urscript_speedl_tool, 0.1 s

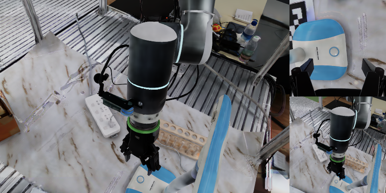R 59 673 231, 3 95 -31, -82 20 54, 80. Camera 778, 9 79 61, 99 -12 0

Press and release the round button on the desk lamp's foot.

speedl(in_tool([-0.002, -0.004, 0.002, 0.00, 0.00, 0.00]), a=5)
rq_move(43)
